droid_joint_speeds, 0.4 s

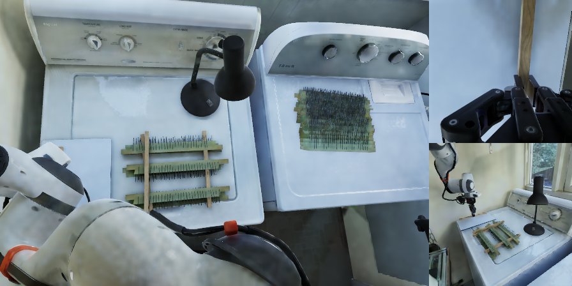R joints 34 26 21 -116 -12 139 56, 336 489 44, -4 0 -100, -12 99 0, 12. Camera 278 222 875, 26 -20 -95, 2 -98 21

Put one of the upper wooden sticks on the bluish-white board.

[0.00, 0.01, 0.00, 0.00, 0.00, 0.02, 0.00, 1.00]
